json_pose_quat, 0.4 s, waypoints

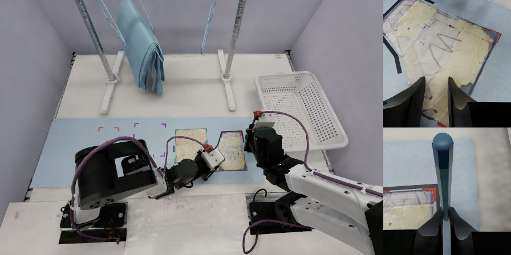R 275 -236 42, 84 -2 -54, -2 -100 1, 7. L 182 -109 22, 49 -83 -26, -86 -51 1, 24. Camera -10 7 692, 44 -3 -90, -1 -100 3
{"right": {"position": [0.275, -0.236, 0.042], "rotation": [0.008, 0.877, -0.005, 0.480], "gripper": 0.007}, "left": {"position": [0.182, -0.109, 0.022], "rotation": [0.304, 0.692, -0.388, 0.528], "gripper": 0.024}}

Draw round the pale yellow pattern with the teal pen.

{"right": {"position": [0.223, -0.239, 0.022], "rotation": [0.007, 0.926, 0.033, 0.377], "gripper": 0.000}, "left": {"position": [0.182, -0.103, 0.019], "rotation": [0.298, 0.698, -0.394, 0.519]}}
